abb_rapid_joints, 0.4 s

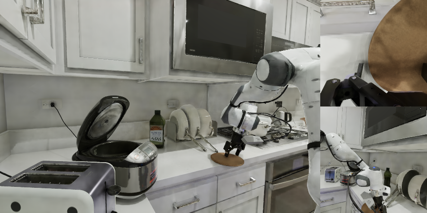R joints -6 13 -33 -126 31 146 -49, 482 -355 7, 26 1 -97, 24 97 8, 86. Camera -15 572 392, 80 -59 -8, -59 -81 1
MoveAbsJ [-6.2,13.3,-32.9,-126.0,31.1,145.7,-48.9], vmax, fine, tool0;
g_MoveTo 85.9;

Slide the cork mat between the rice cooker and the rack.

MoveAbsJ [3.3,10.7,-33.9,-132.6,22.9,152.8,-26.9], vmax, fine, tool0;
g_MoveTo 85.8;
